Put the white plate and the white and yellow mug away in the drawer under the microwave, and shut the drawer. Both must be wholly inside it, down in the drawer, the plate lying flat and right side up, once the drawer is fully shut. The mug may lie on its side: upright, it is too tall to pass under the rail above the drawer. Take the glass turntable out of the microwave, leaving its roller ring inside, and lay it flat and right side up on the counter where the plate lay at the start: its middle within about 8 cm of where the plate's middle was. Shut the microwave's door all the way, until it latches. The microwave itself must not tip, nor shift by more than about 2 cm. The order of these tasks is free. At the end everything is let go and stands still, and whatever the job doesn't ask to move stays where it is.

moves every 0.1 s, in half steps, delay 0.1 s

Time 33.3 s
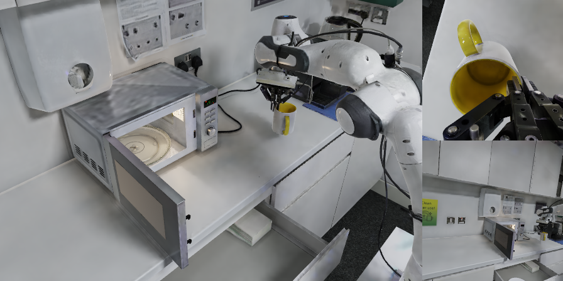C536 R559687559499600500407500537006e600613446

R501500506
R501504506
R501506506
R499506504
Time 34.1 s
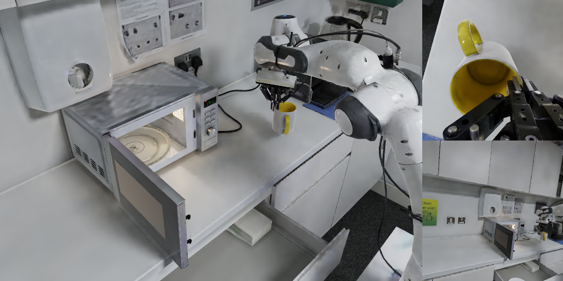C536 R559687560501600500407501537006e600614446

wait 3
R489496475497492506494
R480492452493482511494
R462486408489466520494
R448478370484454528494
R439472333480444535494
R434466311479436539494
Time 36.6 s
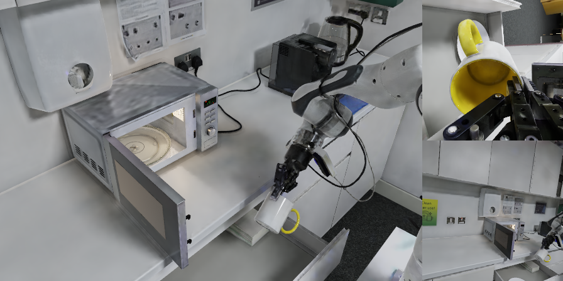C536 R545699449446550432457414471006e623588415

R458648425497506527494
R453656436499508522494
R452656446501508520494
R455652450500508518494
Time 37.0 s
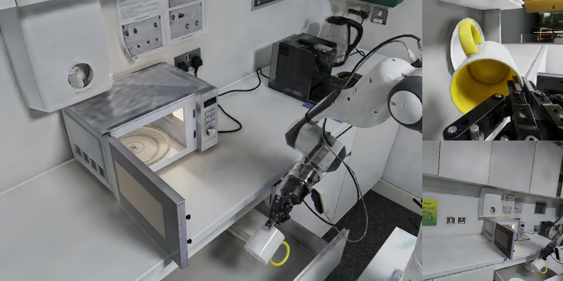C536 R540716438439540431469409475006e614592422

R465630462502506514494
R470608474501506510494
R480578487503504506494
R485556494
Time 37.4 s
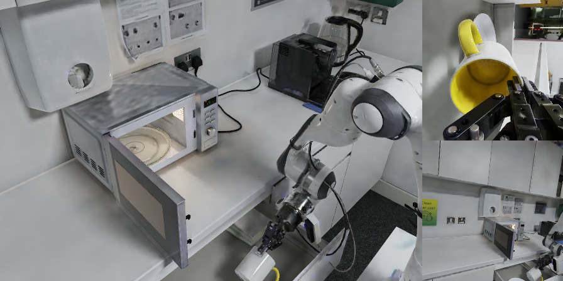C536 R535735431434534433475406477006e600603433

R491532495
R494516497
R502510500504502499516
R508508503506502499516
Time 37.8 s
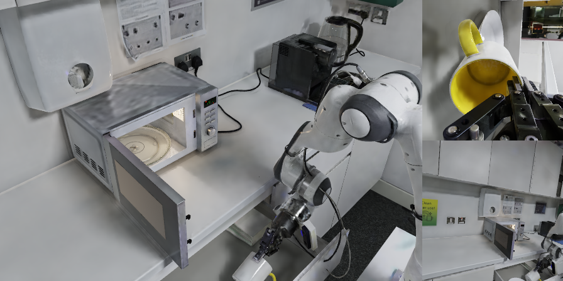C536 R533742431434533433476406477006e596608436

R515512506506502497537
R521516509508502497529
R526520511507502495540
R530522510507500495534
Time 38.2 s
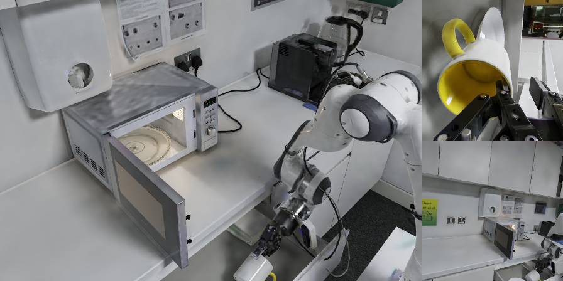C536 R533742433433534434476406477036e596609437

R527522504507500495537
R524520499505498495529
R522518495505498495520
R519516493505498495512
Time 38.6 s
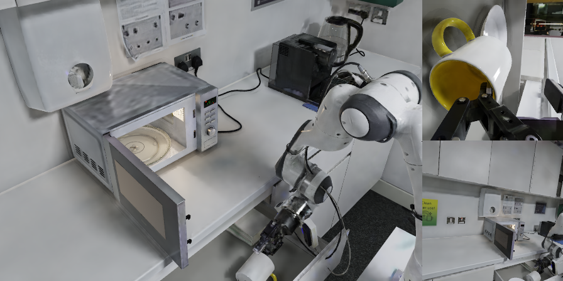C536 R534742435433535435475406476066e596609437

R519516493505498495500
R519516493506498497500
R517514494
R515510492
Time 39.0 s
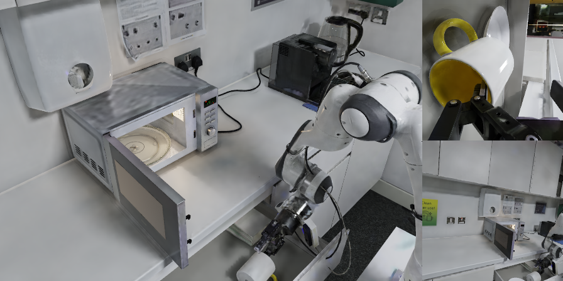C536 R535744435434536435474407475078e596609437

R509506493
R505502493
R501500496
hold
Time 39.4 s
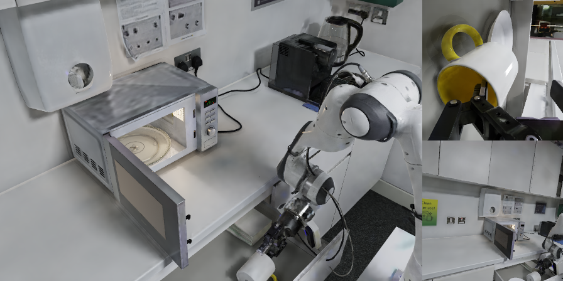C536 R537745434434537435474407474078e597609437

R512494513503500496500
R526492527507500491500
R533488538511500489500
R536482544511502489500
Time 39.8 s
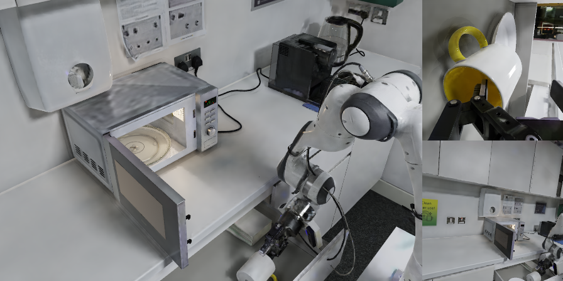C536 R539746435435540435472408471078e597608437

R527478533507504491500
R515478518503504494500
R507482505499504494500
R502486500497502494500
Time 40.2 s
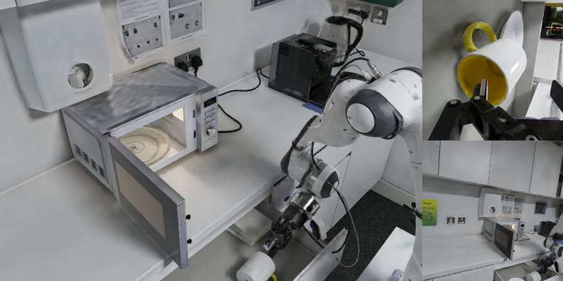C536 R542745440436545437470411467078e600606437

R502488500497502494500
R502488500
R500490502
R500492500
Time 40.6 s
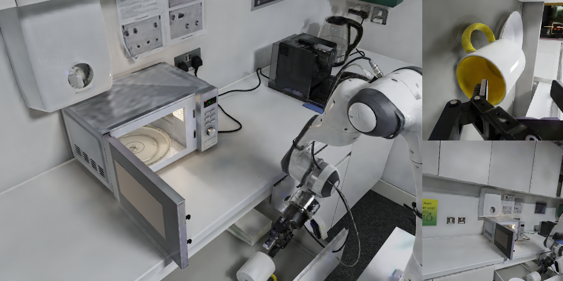C536 R542745440436545437469411467078e600605436

R500494500
hold
hold
hold
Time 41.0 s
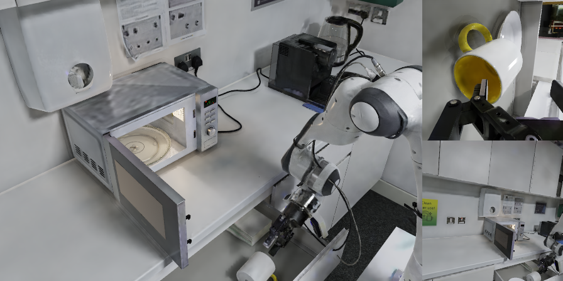C536 R542743440437546438467411468078e601604435

hold
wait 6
R515488508
R531472518
R555442533
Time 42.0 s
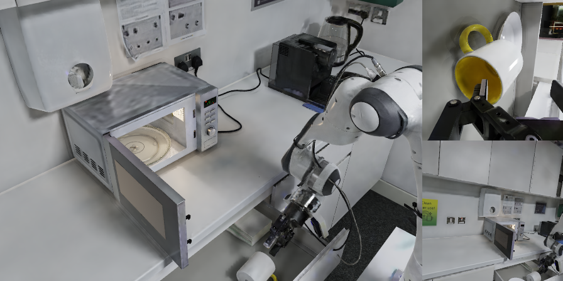C536 R544743440437546437467411467078e602604434

R575412545
R593388546497504504495
R607378542497506506495
R622388522497510506481
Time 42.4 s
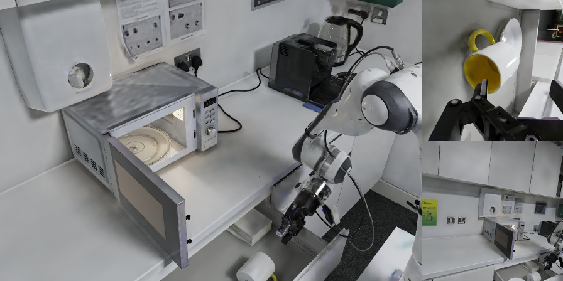C536 R555736447439548437466412466075e609599432

R632402503497512504484
R636426476497516504465
R638442459497516504475
R638456447497518504460
